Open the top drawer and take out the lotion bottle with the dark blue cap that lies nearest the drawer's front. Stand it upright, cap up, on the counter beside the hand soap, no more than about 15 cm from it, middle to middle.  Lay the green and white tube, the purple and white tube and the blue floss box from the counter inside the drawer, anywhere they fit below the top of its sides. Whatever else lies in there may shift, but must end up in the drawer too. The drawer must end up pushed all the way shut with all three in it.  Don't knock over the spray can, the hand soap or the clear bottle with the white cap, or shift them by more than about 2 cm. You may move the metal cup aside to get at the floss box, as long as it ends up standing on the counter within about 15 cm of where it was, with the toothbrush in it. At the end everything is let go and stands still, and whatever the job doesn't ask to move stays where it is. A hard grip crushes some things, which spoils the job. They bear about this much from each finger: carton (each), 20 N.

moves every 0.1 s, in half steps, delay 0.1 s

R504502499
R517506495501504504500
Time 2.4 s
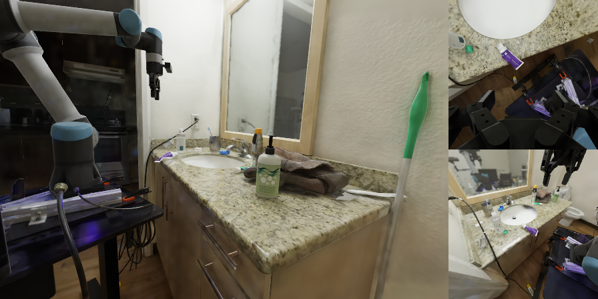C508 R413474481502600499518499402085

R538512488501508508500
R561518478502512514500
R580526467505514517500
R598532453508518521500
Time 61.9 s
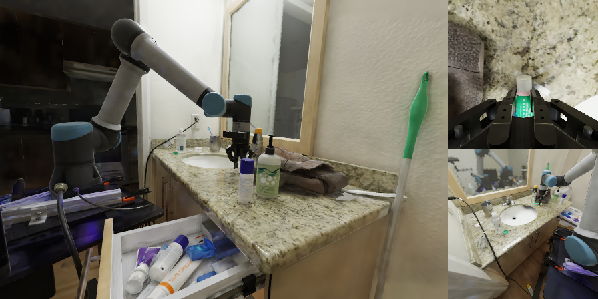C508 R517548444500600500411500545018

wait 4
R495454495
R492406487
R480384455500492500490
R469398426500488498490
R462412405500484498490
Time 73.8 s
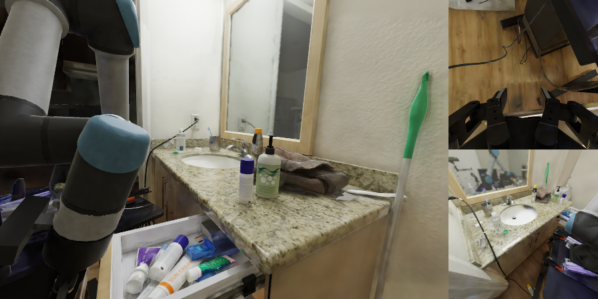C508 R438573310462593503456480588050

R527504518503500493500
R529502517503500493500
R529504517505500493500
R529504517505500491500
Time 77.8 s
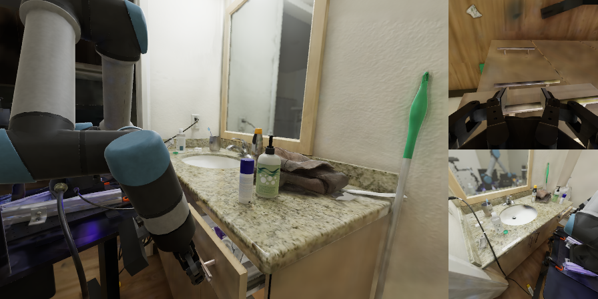C508 R487576339522590538443481580050

R529502517505500493500
R527502516505500493500
R525500514505500493500
R520500513503500493500
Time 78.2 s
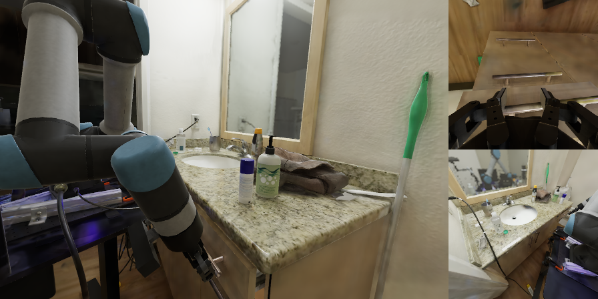C508 R491576341525588540443481580050

R520500513
R518500511501498496500
R518500511503500495500
R516500510503500495500
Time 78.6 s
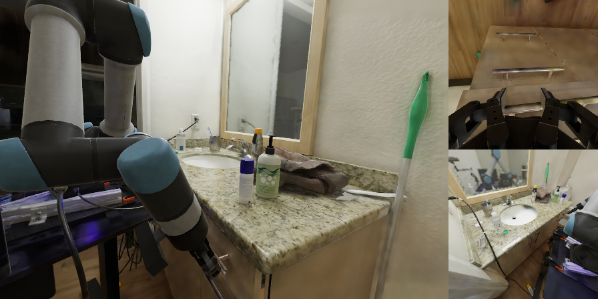C508 R494577343528587541442481579050

R516500510
R513500508501500496500
R513500508
R511500506
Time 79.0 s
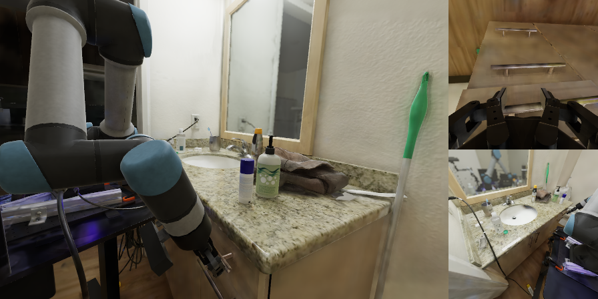C508 R497577345530586542442482579050

R511500506502500498500
R509500505
R509500505
R507500503
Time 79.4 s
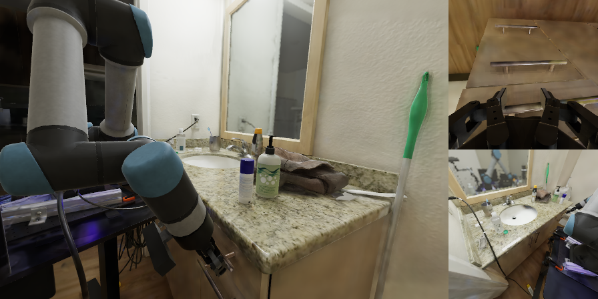C508 R498577345531585542442482579050

R507500503
R509500505
R509500505
R509500505
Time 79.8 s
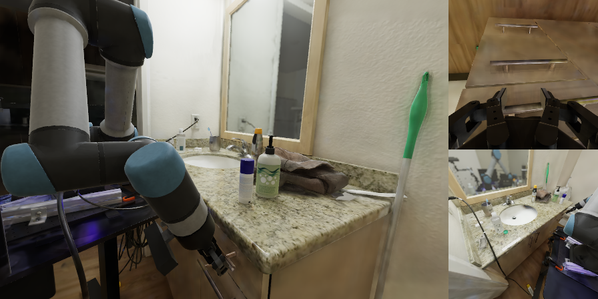C508 R499577346531585542442482579050

R505500503
R507498503
R507498503
R507498503
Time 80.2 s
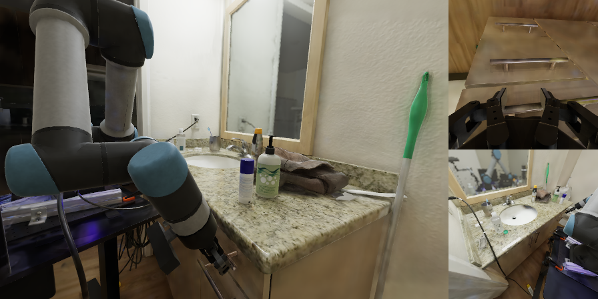C508 R499577346531585542442482579050

R507500503
R507500505
R507500505
R507498505
R507498503
